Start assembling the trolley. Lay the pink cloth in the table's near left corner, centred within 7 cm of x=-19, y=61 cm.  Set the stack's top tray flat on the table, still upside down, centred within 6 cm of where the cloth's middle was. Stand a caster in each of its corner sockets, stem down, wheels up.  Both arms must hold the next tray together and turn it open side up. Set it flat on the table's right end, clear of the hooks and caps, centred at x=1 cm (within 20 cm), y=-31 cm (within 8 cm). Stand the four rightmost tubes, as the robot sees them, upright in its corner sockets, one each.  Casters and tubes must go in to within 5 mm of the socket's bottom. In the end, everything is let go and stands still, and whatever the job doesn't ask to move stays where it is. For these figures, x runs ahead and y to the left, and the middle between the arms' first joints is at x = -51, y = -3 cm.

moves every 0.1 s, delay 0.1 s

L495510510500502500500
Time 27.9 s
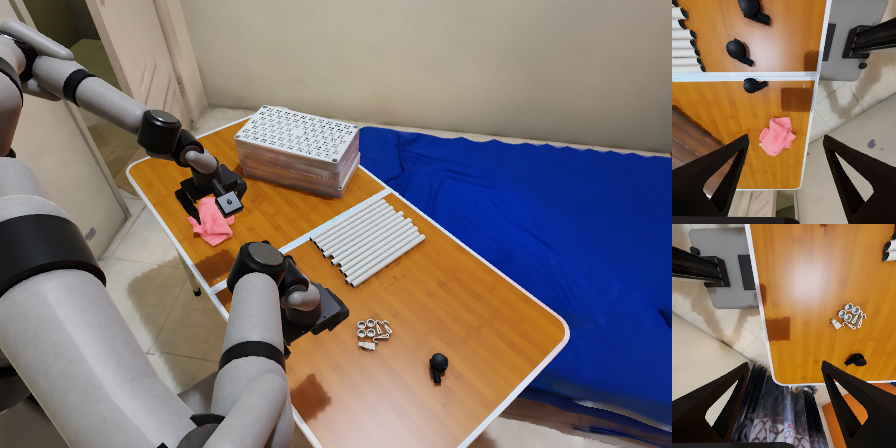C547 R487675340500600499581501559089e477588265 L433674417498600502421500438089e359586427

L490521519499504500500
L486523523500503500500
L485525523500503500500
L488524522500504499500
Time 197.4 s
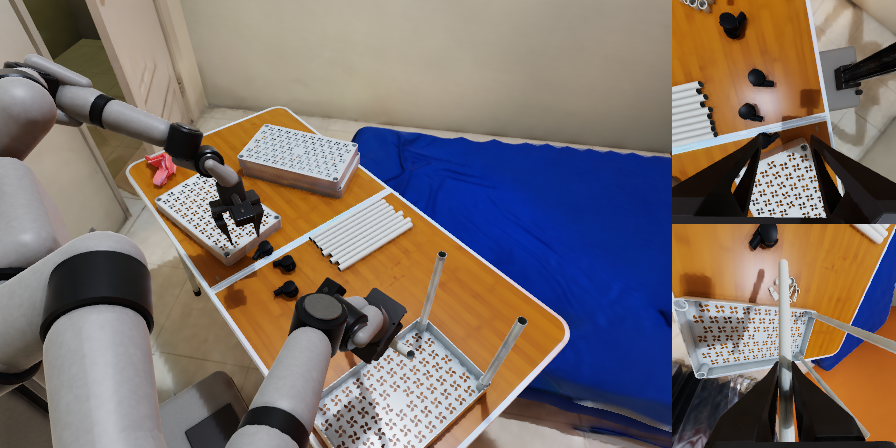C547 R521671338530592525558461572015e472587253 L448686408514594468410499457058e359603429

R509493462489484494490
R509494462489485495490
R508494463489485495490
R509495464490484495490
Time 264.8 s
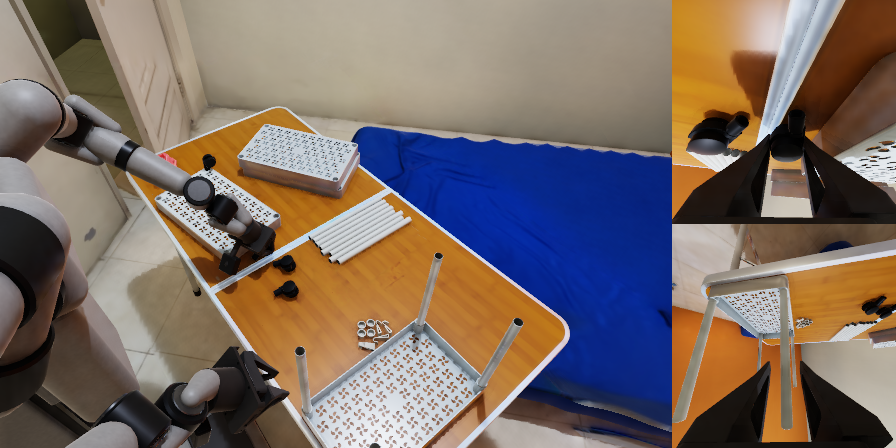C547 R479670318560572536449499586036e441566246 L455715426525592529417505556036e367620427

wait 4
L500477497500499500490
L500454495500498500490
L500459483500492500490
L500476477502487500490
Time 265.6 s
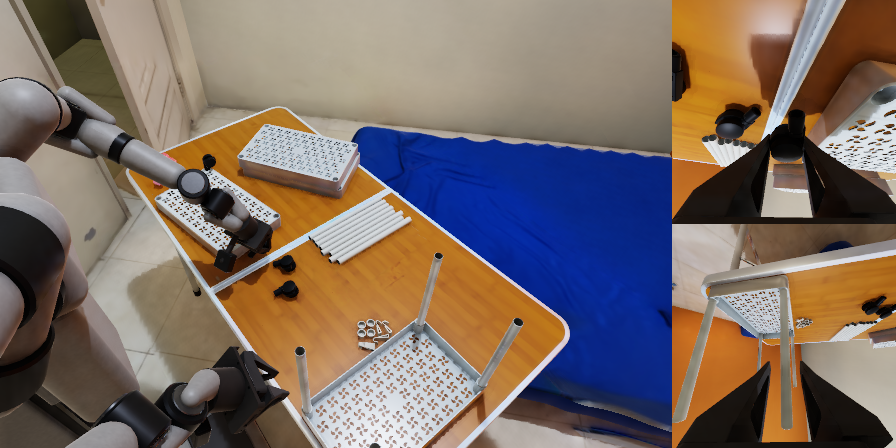C547 R479670318560572536449499586036e441566246 L456702424525592530415506552036e366617427

L496493468500488501490
L494502459498488501490
L499499465500485500490
L500498466499488500490
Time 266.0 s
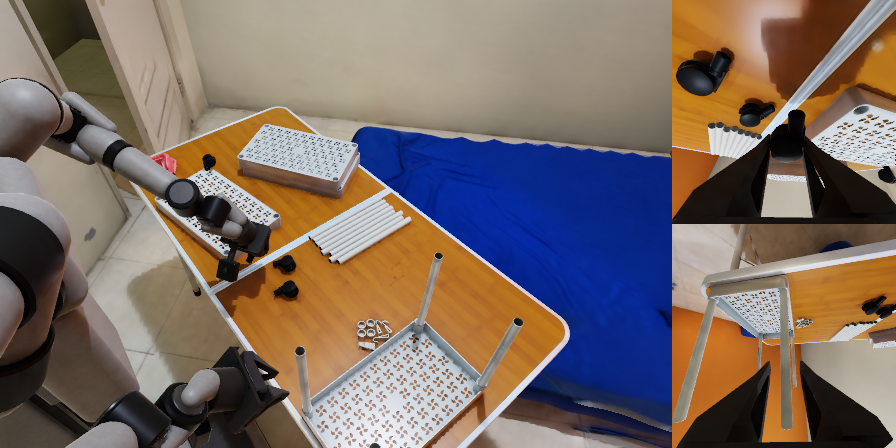C547 R479670318560572536449499586036e441566246 L454701413518592534407505536036e367619426

L499500463499489500490
L499499464500486500490
L500500463499488500490
L500504464498488500490e525518488
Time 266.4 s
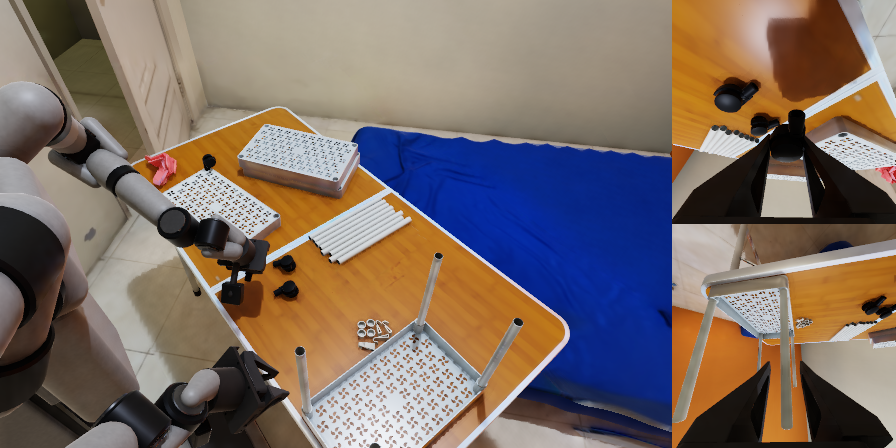C547 R479670318560572536449499586036e441566246 L454700397511592537402506516036e373630421

L500506466499486500490e530517487
L499507468500488501490
L506508480500493498490
L506513493
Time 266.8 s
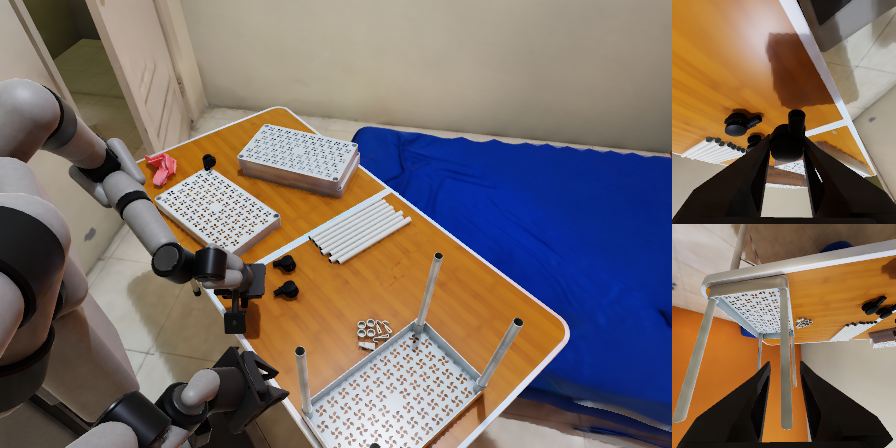C547 R479670318560572536449499586036e441566246 L452704386505593537400505501036e382636417

L503512500
L500513498e512497499
L502511499e515493500
L502509501
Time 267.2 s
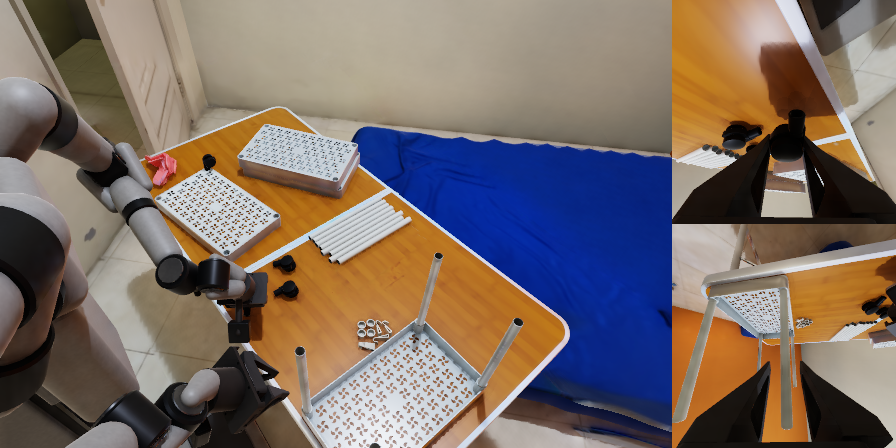C547 R479670318560572536449499586036e441566246 L452710384504593536400504499036e386636416

L504505502
L503505500
L502506501e511495500
L502505501e513493500
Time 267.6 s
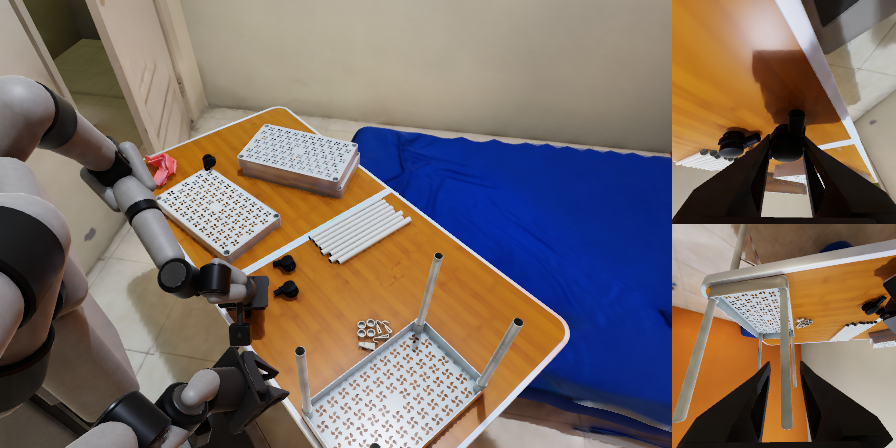C547 R479670318560572536449499586036e441566246 L453713385504593537400505500036e388636416

L502504501
L504501502
L502501501
Le506497500
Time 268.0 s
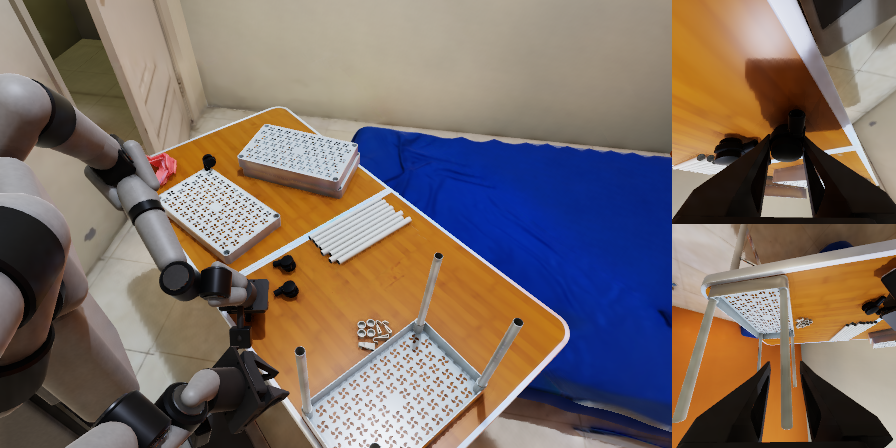C547 R479670318560572536449499586036e441566246 L452715385504593537400505500036e390634415

L501500501501499500515e506496500
L500500502501500500515
L500500501500500500514
hold
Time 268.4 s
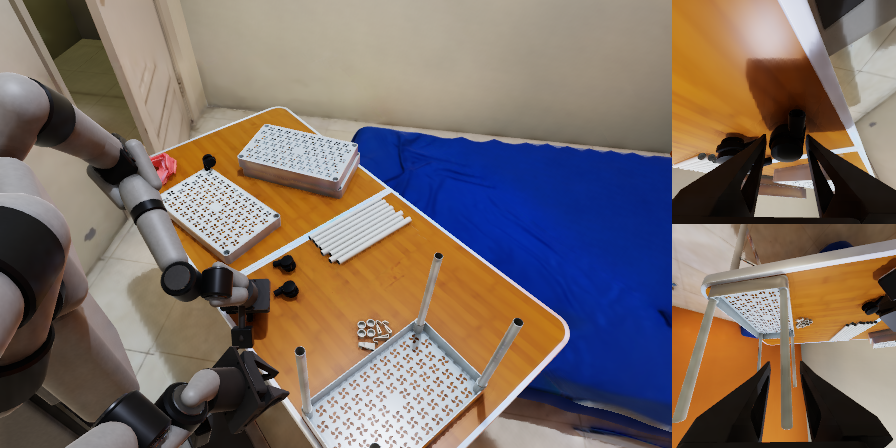C547 R479670318560572536449499586036e441566246 L453715385505593537400505499048e391634415

hold
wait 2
L500500499492500500500
L500501498484501500500
L501499503481500499500
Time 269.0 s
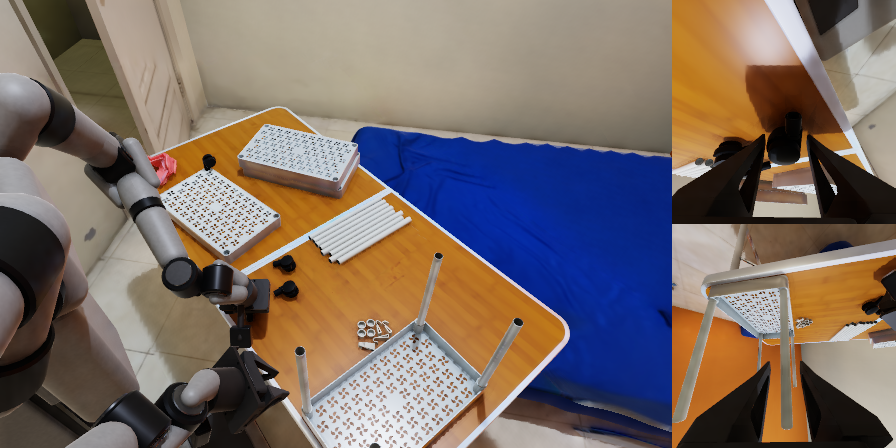C547 R479670318560572536449499586036e441566246 L453715384504595530400505500049e389633417

L497502502480500500500
L494504499479501501500
L495503499480501500500
L497502500480500500500
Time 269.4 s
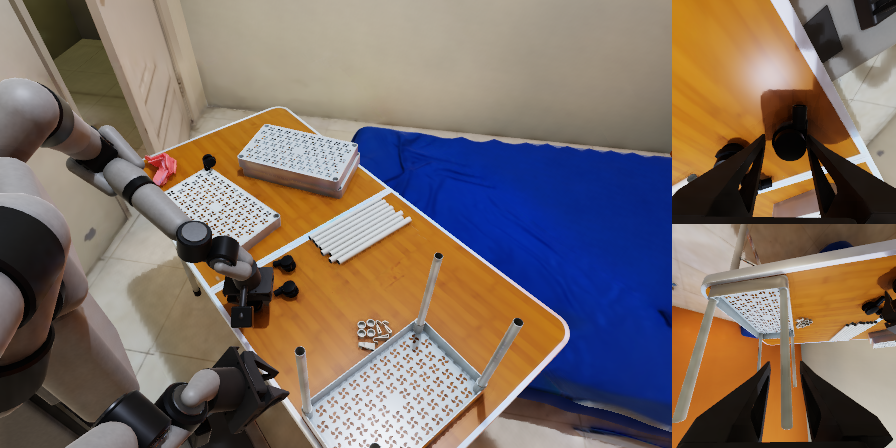C547 R479670318560572536449499586036e441566246 L454714385505600499400505500049e377631421

L497502498480501500500
L498502499480501499500
L497503500480500500500
L497504502480500501500
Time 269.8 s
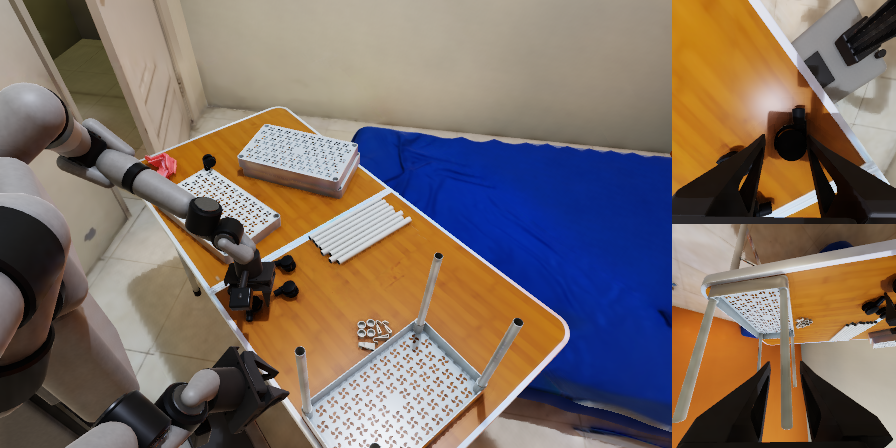C547 R479670318560572536449499586036e441566246 L454714383506596473400506500049e372630423

L498502500480500500500
L499501499480500499500
L499502499480500500500
L499502499480500500500
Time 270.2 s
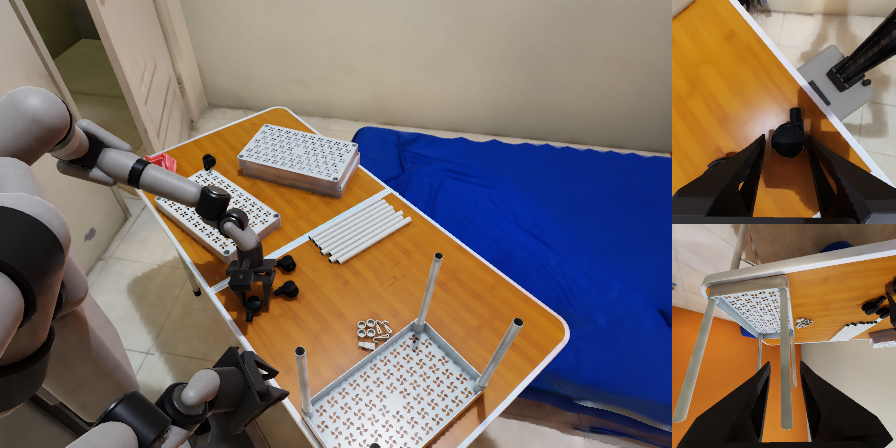C547 R479670318560572536449499586036e441566246 L454714383505584447400506500049e370632422

L500500497480501500500
L499500496480502500500
L499501497480501500500
L500501497487500500500
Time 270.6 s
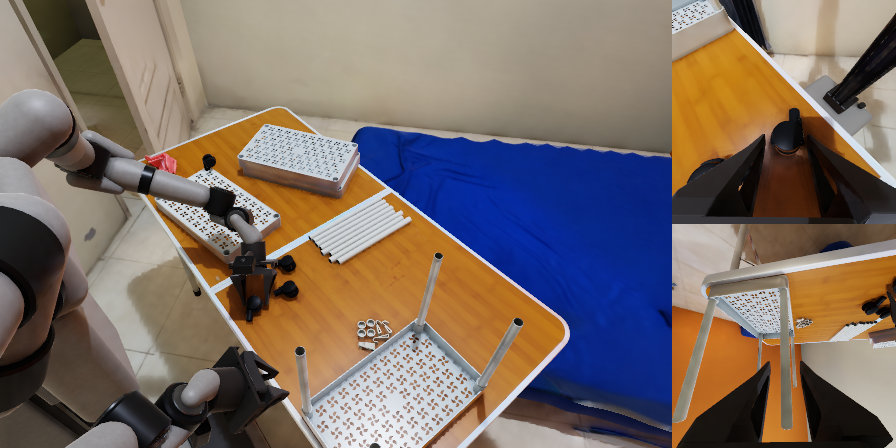C547 R479670318560572536449499586036e441566246 L454714383504564423400506499049e373638420

L500501497495500500500
L501499497499501500460
L502498499500501500460
L501499500500500500465
